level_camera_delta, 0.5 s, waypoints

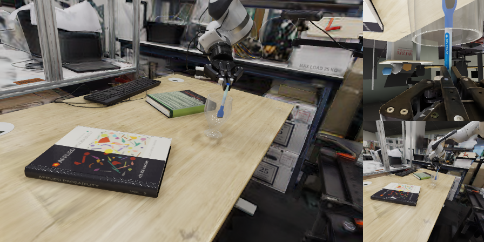R 155 167 649, 5 41 -91, 100 -2 4, 8. Camera 349, 5 42 91, 99 -11 0

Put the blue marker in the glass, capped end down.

R495515504499497502492
